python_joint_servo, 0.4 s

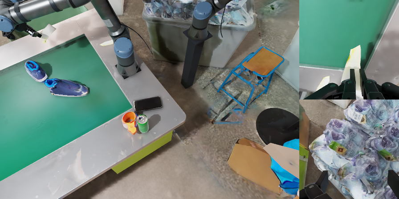R joints -72 -53 -112 -76 83 15, 372 -362 420, 49 2 -87, 1 -100 -1, 88. L joints -18 -105 -84 -102 75 -30, 354 713 244, 14 -41 -90, 97 24 4, 9. Camera -845 591 1106, 43 -22 -87, -52 -85 -4
right.servo_j([-1.260, -0.927, -1.958, -1.328, 1.441, 0.255])
right.gripper.move(0.088)
left.servo_j([-0.323, -1.837, -1.457, -1.786, 1.307, -0.525])
left.gripper.move(0.009)

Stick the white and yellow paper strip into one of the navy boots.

left.servo_j([-0.033, -1.908, -1.448, -1.845, 1.037, -0.648])
left.gripper.move(0.000)
